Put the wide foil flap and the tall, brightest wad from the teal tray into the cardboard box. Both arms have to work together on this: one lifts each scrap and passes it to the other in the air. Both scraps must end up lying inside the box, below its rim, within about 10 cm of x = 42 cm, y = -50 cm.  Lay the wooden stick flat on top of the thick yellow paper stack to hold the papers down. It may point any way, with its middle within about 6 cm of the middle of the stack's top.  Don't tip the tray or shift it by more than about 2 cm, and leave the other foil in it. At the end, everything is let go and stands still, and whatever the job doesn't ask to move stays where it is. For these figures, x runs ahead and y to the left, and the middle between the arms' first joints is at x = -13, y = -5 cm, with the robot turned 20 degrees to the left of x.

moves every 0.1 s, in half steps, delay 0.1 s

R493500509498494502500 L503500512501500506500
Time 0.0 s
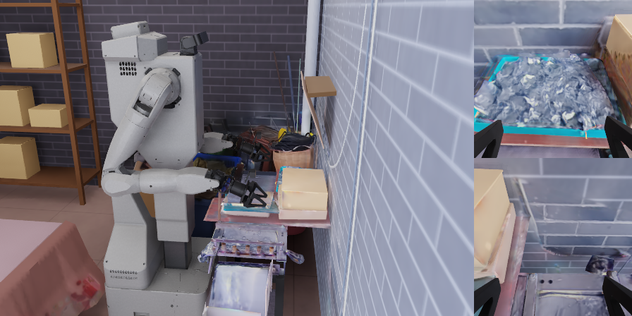C520 R532687636592538489489500401089e374674658 L545685762593535491490502401089e386674773

R484504520494486505500 L511502529501500512500
R469506535489474509494 L519500550502500524491
R459510549486466516494 L530492571505500532491
R449512556482460518490 L537486589506502540485
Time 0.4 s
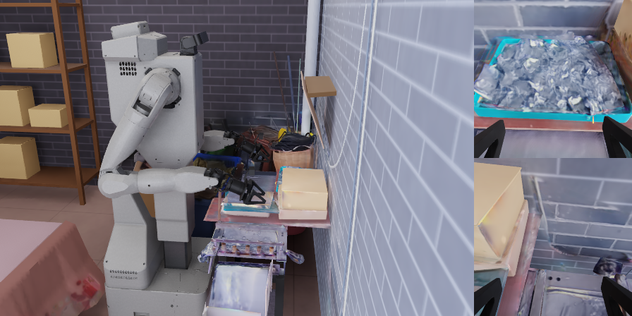C520 R529686642592540499501496400085e372673652 L544688768586550491489501401083e389675776

R466508536485472512494 L532484559504502522490
R462506540485466512500 L535484567506502523495
R452510557482456516494 L530500577504502542490
R438508579478446520494 L529510610507506566490e673302928
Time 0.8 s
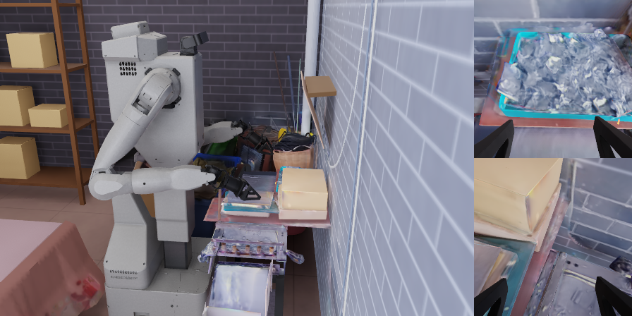C520 R523687651586549516525488404075e368668636 L549684776579560490488500401068e402677788

R433508573474442521490e511454356 L543510662516506581485e725234963
R432508577474440521494e531454354 L550516690519506601491e773164974
R430508584474436523490e553454352 L558544687519506603492e789154940
R427508586472432523494e575456351 L567570698523504606500e797160901
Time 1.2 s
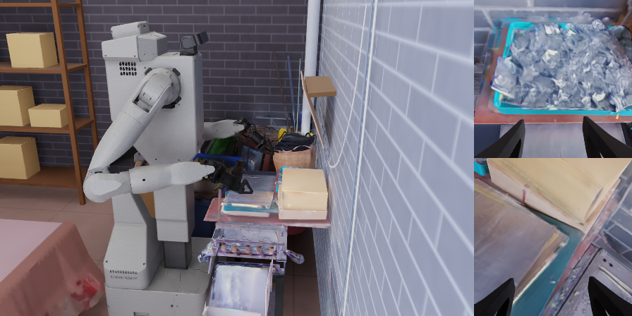C520 R512689664571561535555483418063e370662616 L551686778574566486484496401050e408672808

R428504584470430521490e602460355 L563580703526500600500e785168866
R427504586468426523493e623462365 L562584707528496594500e772180830
R423506586468426523490e642470381 L552574714529492587500e751184802
R426504582468426523494e658478399 L545564719530488579500e730188774
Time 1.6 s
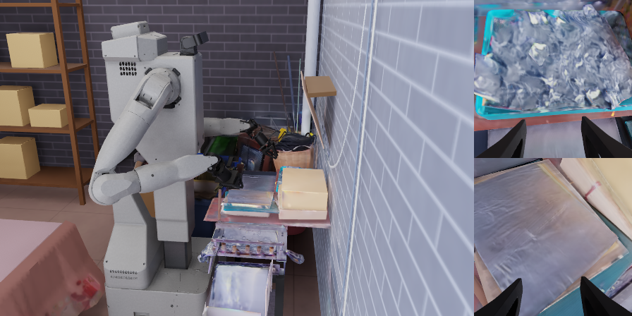C520 R501690679549573548581483444049e382658598 L555691775564574479477492403048e420664825

R424506584466424524490e673488422 L537552721532484571500e707196748
R419510593464420526494e689500446 L531542722533482565500e686206722
R409540612466422524493e679522483 L527532718532480557500e663220696
R401570631466424524500e669542519 L524522713531478549500e643236672
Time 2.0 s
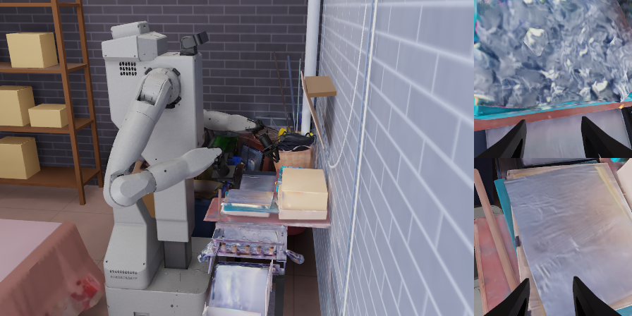C520 R493690689529581551594486469037e397657590 L557696776552582477472491404048e433653840

R405596633470436519500e628554547 L521512705528476541500e622254648
R415618628473450515500e586564570 L520504693528476533500e602278626
R433608610481464510500e550560575 L518496677525476528500e583302604
R458580583490480505500e515550569 L519490659522478520500e565330584
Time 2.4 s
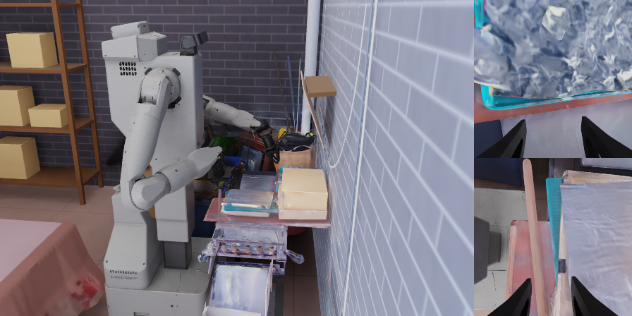C520 R482702704509589545600492496034e410662593 L557700784541589482474493404048e444637851

R494532537 L518482635518480514500e547366562
R501508506 L521478608515484507500e530404541
R499508494 L524474574510488501500e517442524
R498506498 L524476536506494495500
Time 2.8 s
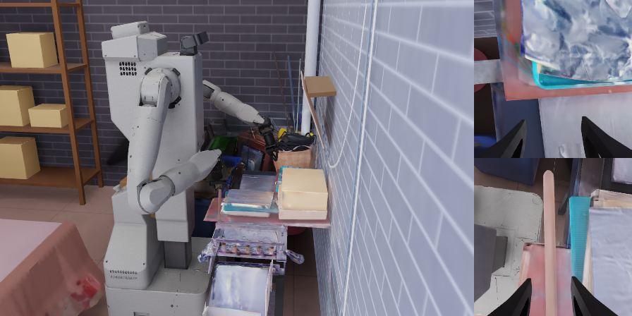C520 R479708713506589544600493501034e412668602 L557701800534594492481499402048e451621860

R498504500 L515488507
R498504500 L508494501
R498504500 L508494503
R498504498 L511494505
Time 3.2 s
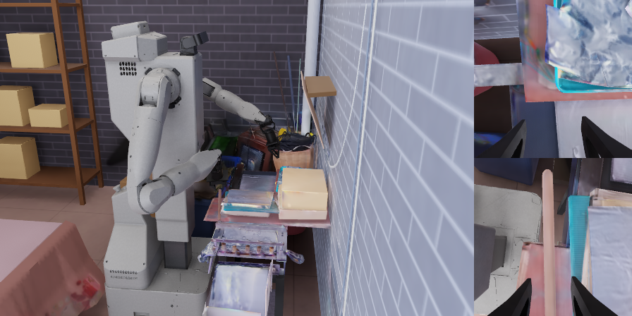C520 R480708713506589544600493501034e412668602 L559699803535593495483501401048e451618861

R498504498 L509494505
L504496502
hold
L502498502
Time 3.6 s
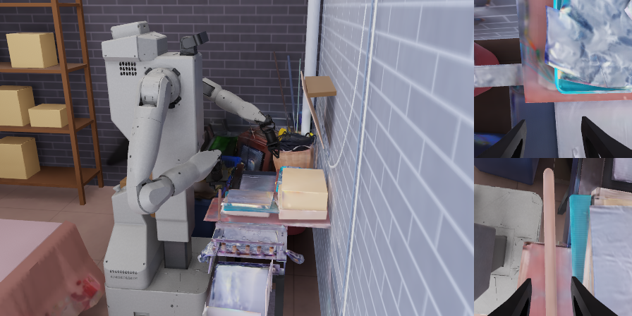C520 R479709713506589544600493501034e412668602 L560699803536593495483501401048e452619861

hold
R499510508 L510510501
R499520514 L518522500
R499534524500496502500 L524524496
R496542535e477526551 L520526496e521512490
R499540530e469526553 L517524494e523502494
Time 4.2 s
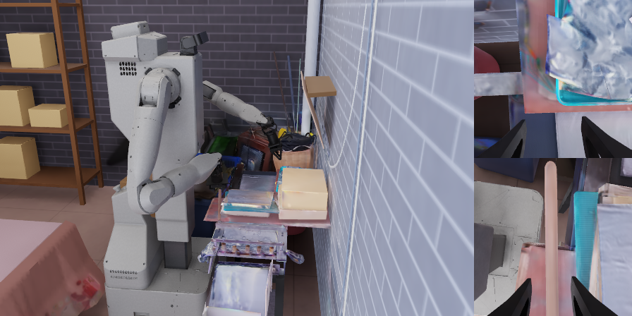C520 R479714714505590543600493503034e411669604 L563703802536593494483500401048e453622859

R497534524 L524514498
R488526517 L531502505
R498522504 L524506501
R502512500500498500491e478506520 L514514495
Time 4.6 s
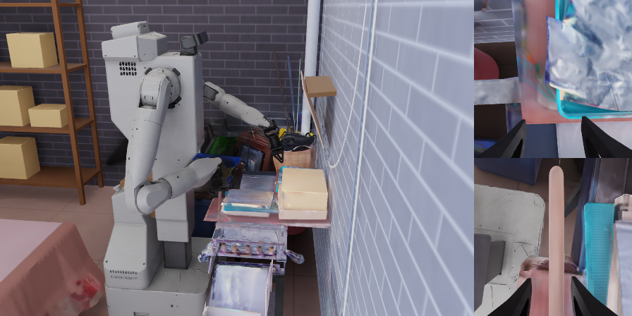C520 R478721718504590544600494503034e407673611 L566706803536593495483501401048e456623857

R502504502502498500491e474508525 L512514495e518496496
R501498506502502500482 L508514497e520490500
R483500514502500504484 L514504501
R492498505500500502487 L523490508
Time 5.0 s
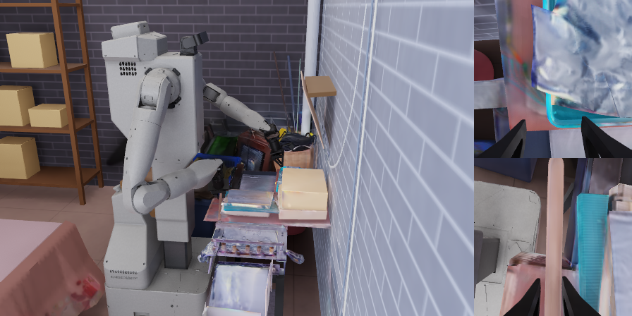C520 R480722717506590544600492503013e404673613 L566711800534594493482500402048e459625856

R498498502500500502492e482506520 L517496506
Re476506525 L506506501
R499500506 L502508500e512488503
R491500507 L500512498e512486503
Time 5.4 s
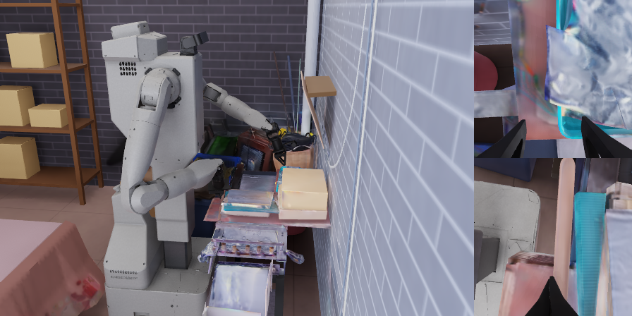C520 R480722717506590544600492503000e402674615 L569711802536593494483501401048e460624856

R504500496 L504506500
R505500493e478504520 L515496508
R504500498e474504525 L507506507
R495500507 L500508502
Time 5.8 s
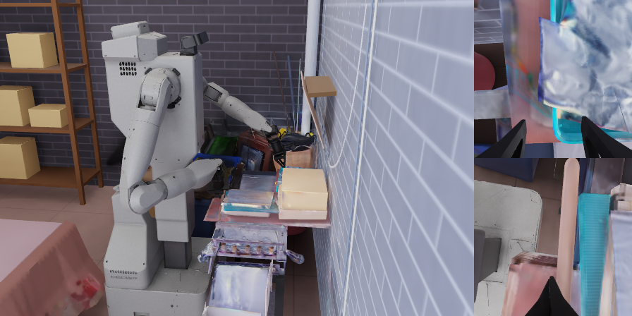C520 R481722716506590543600492503000e401674617 L568713801536593494483500401048e461624856

R489500509 L500508502
R504500496 L498506500e506492501
R507500493e489502511 L500504500e506490503
R506500495e489502509
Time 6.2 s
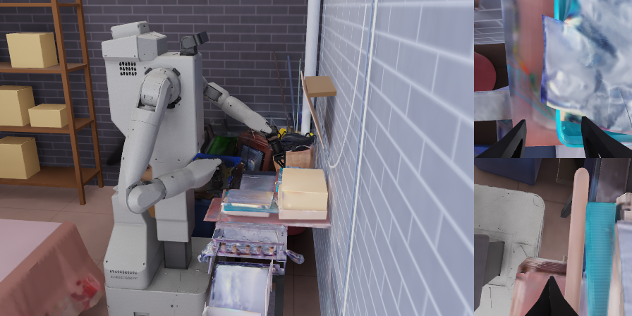C520 R479722718505590544600493503000e398675619 L568715801535593494483500401048e462623856

L508490503
R494500505 L507492505
L502498504
hold
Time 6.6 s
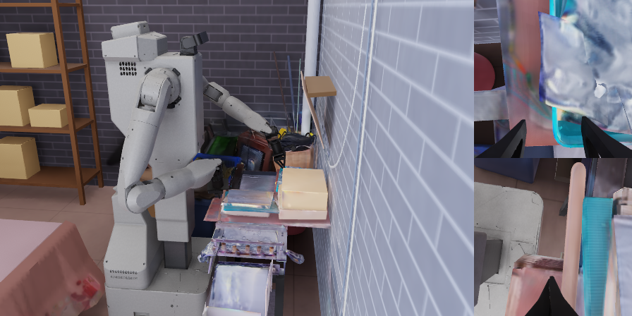C520 R479722718505590544600493503000e398675620 L568715801536593494483500402048e462623856

hold
hold
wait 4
R500490500500500500514 L504500500
R500482500500500500506 L508498499
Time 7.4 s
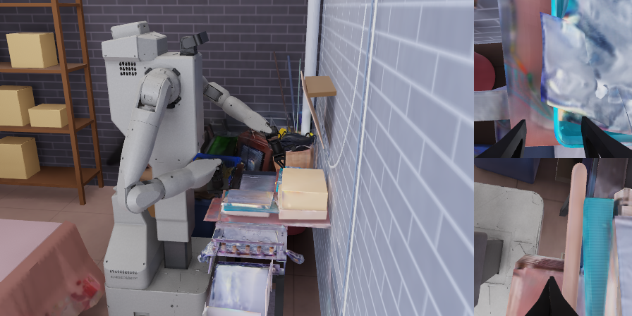C520 R479722718504590544600493503001e397675620 L568715801536593494483500401048e462623856

R508480501500506500515 L516498494
R516484502500510502509e487508530 L521498490
R518494502500512504522e482510542 L524500483
R513498509502512504515 L524502483
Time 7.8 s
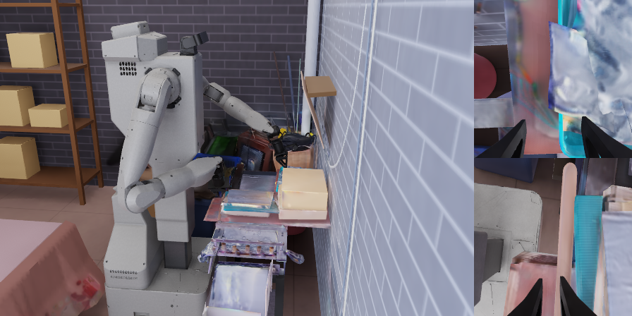C520 R482719716506590543600494499018e397676622 L572714802536593494484500401048e464624855

R497502512503506506508 L527500485e527502489
L527500485e527498489
Re481502526 L529496485
Re475502531 L531492487
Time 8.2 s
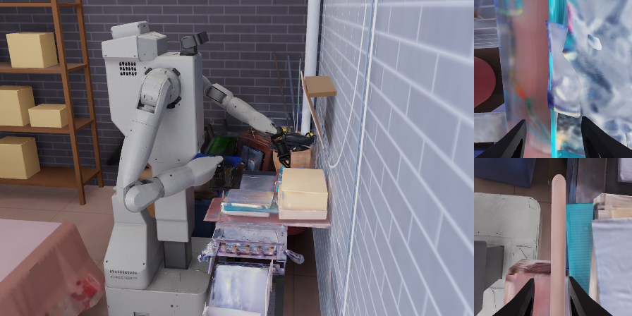C520 R482719718505590544600496496029e395677627 L576714800536593495483501401048e468625852

L520500484
R496500504 L516502484
L509502489
R503500492e488500515 L503502494e510492499
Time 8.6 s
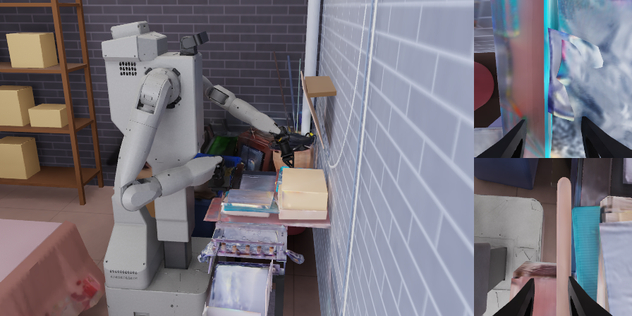C520 R481719720505589545600497495029e392677630 L580714797536593494484500401048e471626850

R502500496e490500515 L496488496e505480508
L496470498
R497498506 L498458482
L494460458
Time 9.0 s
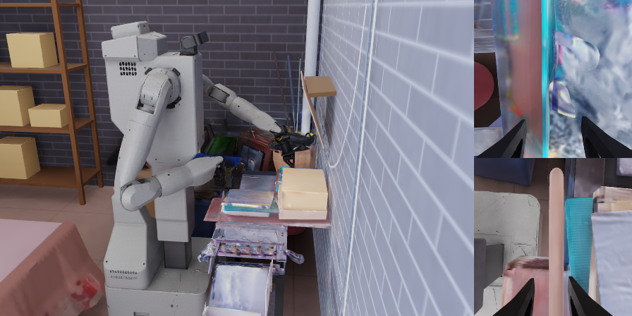C520 R482719718505590544600497495029e392677631 L581712797536593494484500401048e472625851

L493472448
L494482446
L497496470e512494497
L497500488e508490501
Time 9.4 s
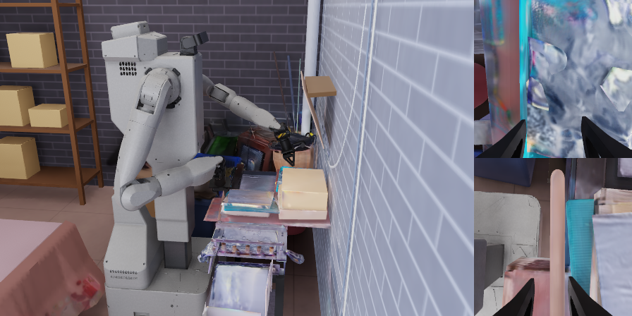C520 R482719718505590544600496495029e391677631 L579706789536593494484500401048e473624850

L502494498
L506490503
hold
hold
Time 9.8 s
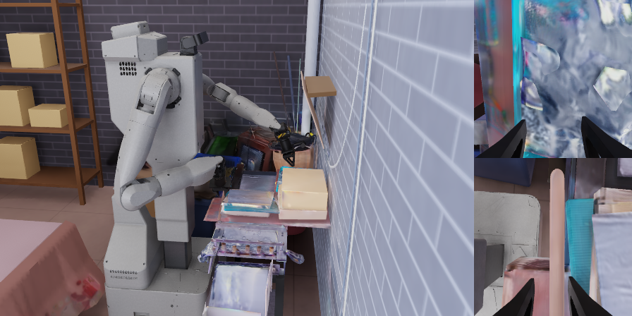C520 R482719718505590544600496495029e391677631 L579706789536593494483500401048e474623850

hold
R500504500502500500500 L503516494
R500504500506500499500 L507530489
R500508500506500499500 L508540485
R498514498506500499500 L506546483498502502500
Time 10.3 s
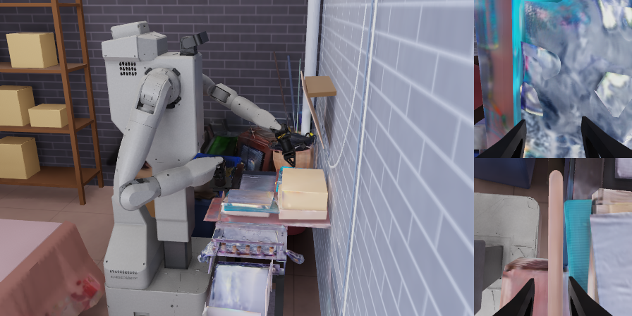C520 R483719718506589546600496495029e390677632 L581708788537593495483501401048e475625849

R498516500e486498516 L505542487
R498516498e488500515 L506534495e515502490
R498514502 L502520498500500500495e512492497
R500510500e511500489 L502504500500502500495e506492501
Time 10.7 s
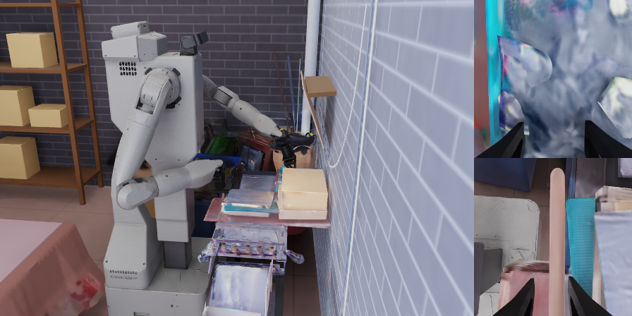C520 R482721718506587548600496495029e388677633 L580716786535593494483500402047e477628846

R502510498 L508490499498500498490
R500512496 L502498500500500500490
R502510496 L502500500500500500490
R502510496 L502500500500500500490
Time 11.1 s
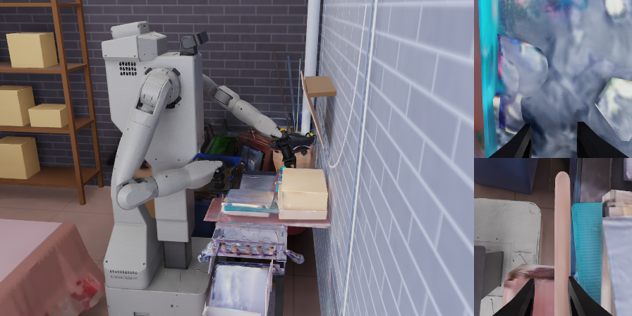C520 R481722719506587549600496495029e388677633 L581716785536593493482500402035e478627846

R500510496 L500500502500500500495
R500510496 L500500500500500500495
R500510496 L500500500500500500495
R500508496 L500500500500500500505
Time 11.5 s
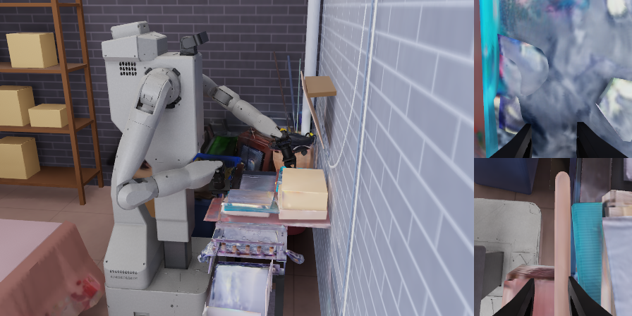C520 R481722719505587549600496495029e388677633 L581716786536593493482500402035e478627846

R500508496
R500508496
R500508496
R500508496
R500508496
R500508496
R500508496
R500508496
R502508496
R500498496
R500488496
R500488496498500500510
R502490496498500500510
R502494500500500500506
R506498499
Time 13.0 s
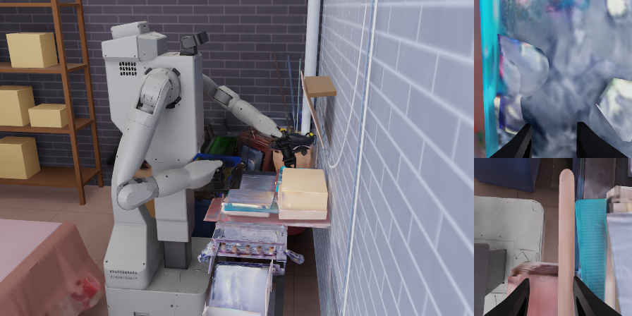C520 R481722719504588548600498496038e388677632 L581716786536593493482500402035e478627846

R506500499e493500513
R506504501e492502515
R506508497
R506510499
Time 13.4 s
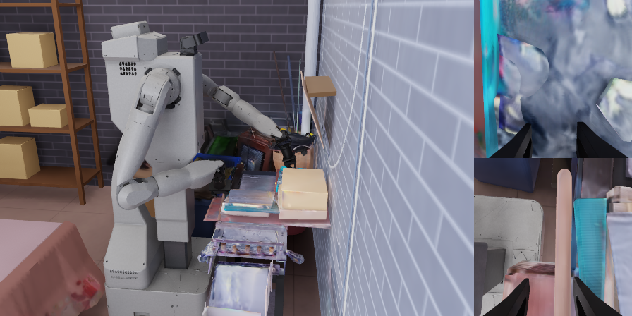C520 R482722718504587548600498496038e388677633 L581716786536593493482500402035e478627846

R504510498e507500487 Le500500500
R506510495
R502510496
R499508494
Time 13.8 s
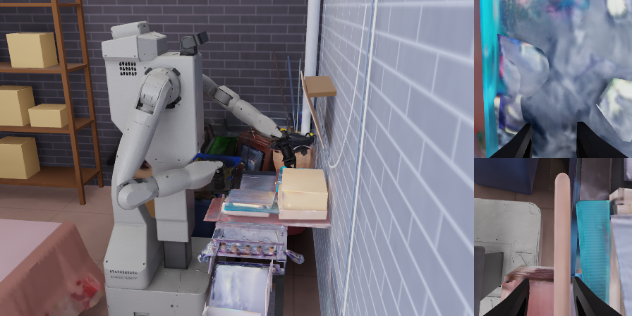C520 R482723720505587549600497496038e388677633 L581716786536593493482500402035e478627846

R499508494
R499508494
R499508494
R499508494
R499508494
R501508494
R501508494
R499508494498500500491
R499508494498500500491
R501508494498502498493
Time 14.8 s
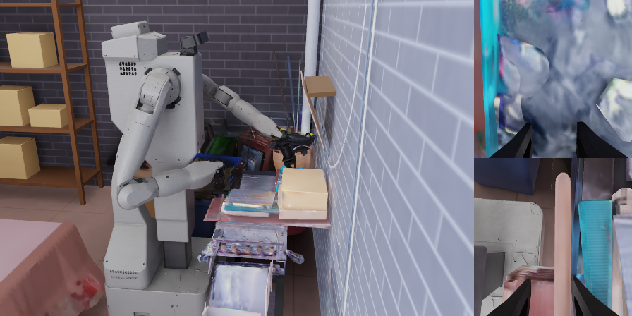C520 R481723720504587550600498496032e389677633 L581716786536593493482500402035e478627846

R507506493
R509506493
R511506493
R512506495498502496491
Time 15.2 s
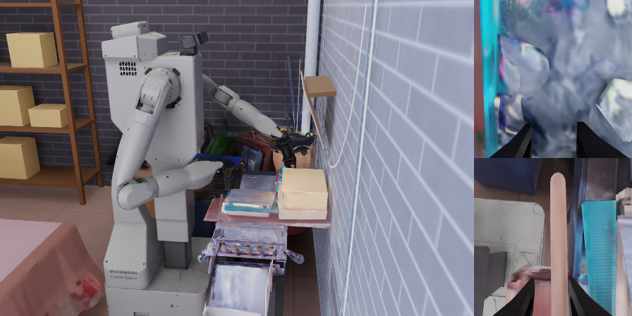C520 R481723720503587550600499496029e388677633 L581716786536593493482500402035e478627846

R512506495496502496491
R513506493496502496492
R513506493497504494500
R513506493497504494500
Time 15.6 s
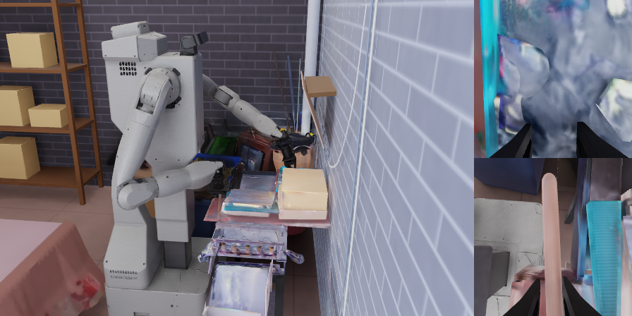C520 R480723720502587550600500497018e388677633 L581716786536593493482500402035e478627846

R514506495497504494500
R515506492497504494500
R515506492497502494500
R515506492497502494492
R513506493497504494492
R515508492495504494489
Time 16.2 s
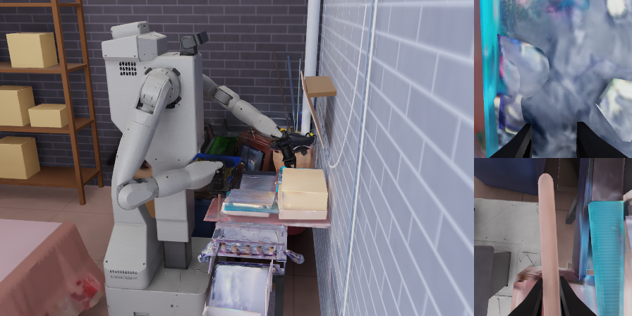C520 R479723720501587550600501497014e388677633 L581716786536593493482500402035e478627846

R515508492495504492490
R515506492497504492490
R515506492497504492495
R517506494497504494495
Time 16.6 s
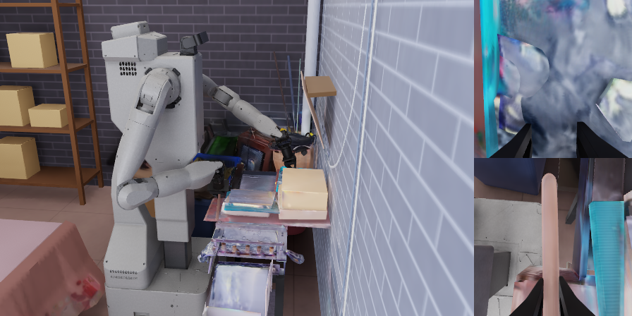C520 R479723720501587550600500497013e388677633 L581716786536593493482500402035e478627846

R517506492495504494495
R515508492495502494490
R515508492497502494490
R515506492497504494490
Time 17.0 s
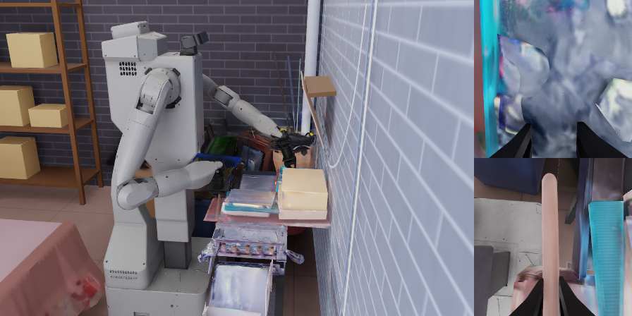C520 R479723720502587550600500497013e388677633 L581716786536593493482500402035e478627846

R513508493497504494490
R515508492497504494490
R515506492497504494490
R515506492495504494490
R515506492495502494490
R515506492497502494490
R509496491498502496490
R501486488498502500490
R498472480
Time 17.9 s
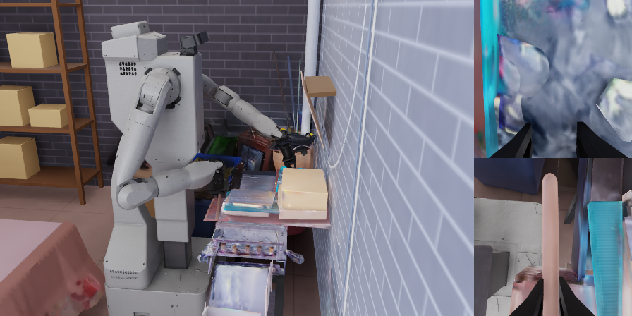C520 R479723720502587549600499497013e388676632 L581716786536593493482500402035e478627846

R496460476498498500490
R495432470
R492414463500498502490e497492472
R501388452e504490465
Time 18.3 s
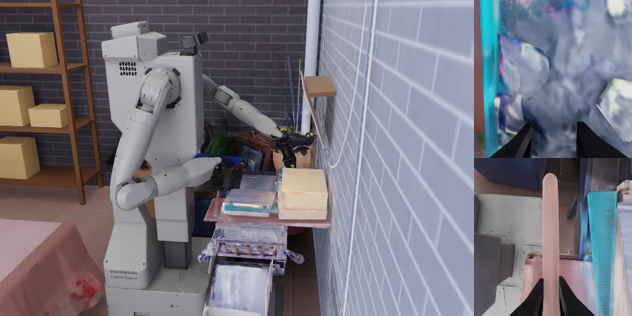C520 R478715714500588548600501498013e389675627 L581716786536593493482500402035e478627846

R505374447
R534380460502502496490
R575392468
R619412482499506494490
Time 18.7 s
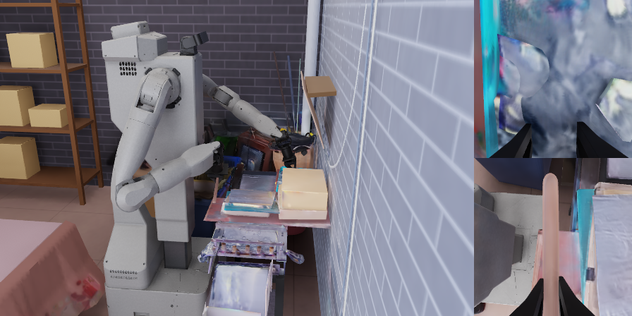C520 R480694704498588547600503497013e394674621 L581716786536593493482500402035e478627846

R637418498501506494490e665520499
R647424503502506496490e679510497
R659422502502506498490e692496494
R679420501502506498490e707486497
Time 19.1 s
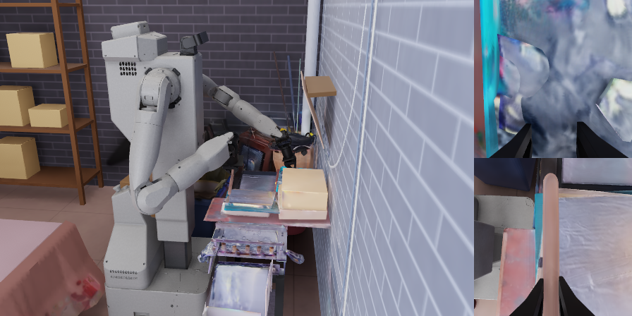C520 R498684703502588547600501494013e415677620 L581716786536593493482500402035e478627846

R697416504502508498490e719472501
R716422508502506498490e724462509
R730428510502506498490e727450515
R745440513502506498490e726442525
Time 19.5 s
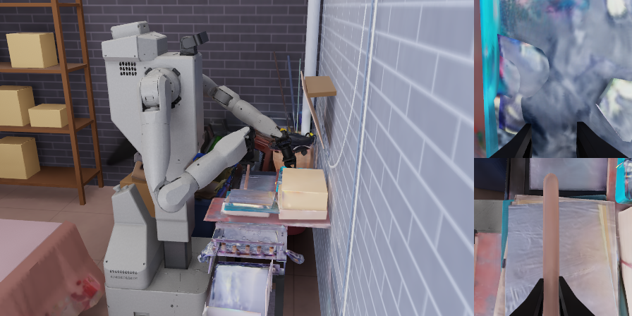C520 R517678702503588547600501492013e436676620 L581716786536593493482500402035e478627846

R757450515e723432535
R767460516e720424544
R774468520e715416554
R764482521e697416560
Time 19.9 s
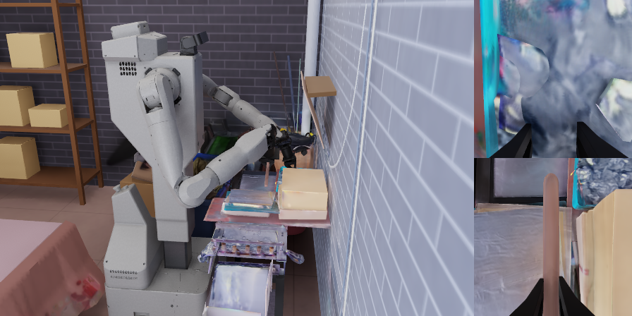C520 R541676703503588547599502490013e456671623 L581716786536593493482500402035e478627846

R751496520e682416566
R701518517e639432556
R650536515e595450544
R588540511e553472527
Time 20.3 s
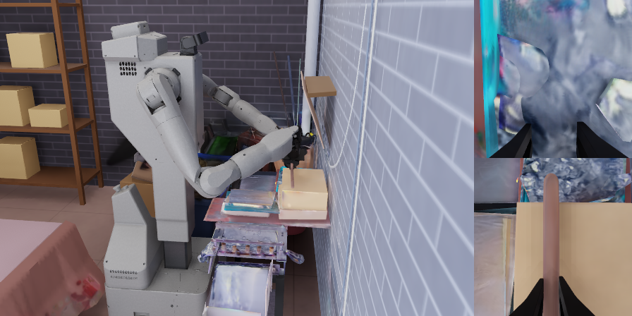C520 R566678705504588547599501489013e474664629 L581716786536593493482500402035e478627846

R527530507
R489514513
R491512507
R496500504
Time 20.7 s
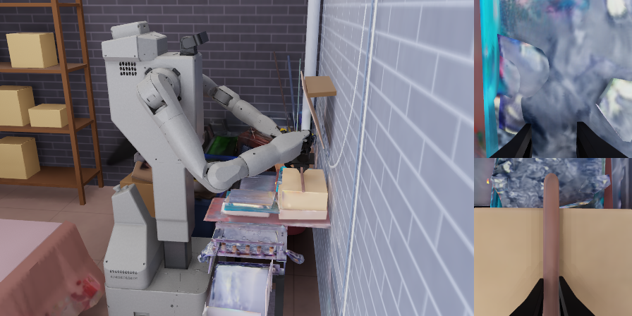C520 R578684706505588548599500489013e481661633 L581716786536593493482500402035e478627846

R498496504
R498496504
R500496502
R500496502
hold
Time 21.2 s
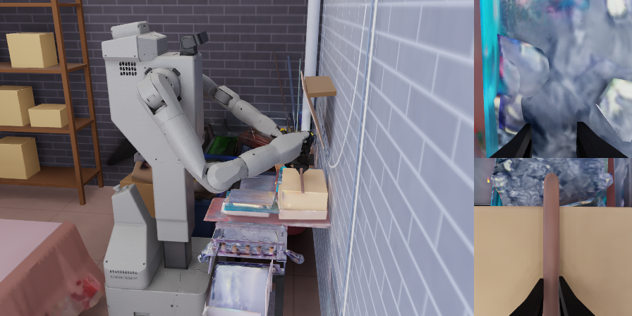C520 R577684706505588548599501489013e481661633 L581716786536593493482500402035e478627846

hold
R498500500500500500524 L498484500
R500500500500500500524 L494466501
R500500502500500500519 L488434501
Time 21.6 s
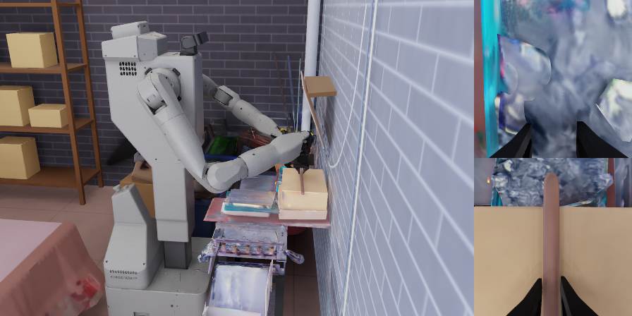C520 R577684707505588548599500489024e481661633 L581715786536593493483499402035e477626847

L484410500498500498500
R500484496e508488479 L469396475486502497500
R499468490e513480470 L453394455476504497500
R495436472500502500500 L434424424464508498500
